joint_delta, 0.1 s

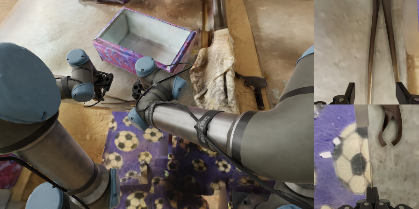R joints -33 -119 -101 -57 87 -28, 433 54 55, -2 -12 -99, 100 -8 -1, 2. L joints -72 -109 -126 -32 90 114, 496 363 42, 4 0 -100, -99 11 -4, 60. Camera 73 3 806, 44 8 -89, 9 -100 -4

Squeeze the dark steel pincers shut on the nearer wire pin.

R514478510512502514498 L500500500500500500499
